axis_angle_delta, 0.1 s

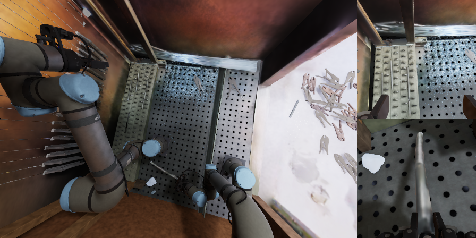R -215 89 168, -9 56 -82, 97 -12 -20, 22. L 378 549 713, 48 1 -88, 2 -100 0, 88. Camera 187 60 1160, 8 15 -99, 26 -96 -13

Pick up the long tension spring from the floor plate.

right position: 0.1 -1.3 -5.1; rotation: -0.06 -0.97 0.25 10.8; gripper: 0.0
